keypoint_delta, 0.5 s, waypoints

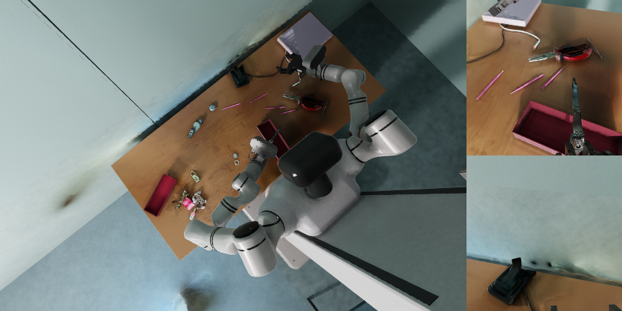R 221 1083 579, -65 58 49, 59 -3 81, 64. L 153 1115 228, 36 74 57, 85 0 -53, 16. Camera 1213, 0 99 16, 100 0 0

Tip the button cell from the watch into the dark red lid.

L500482501477526476484525471
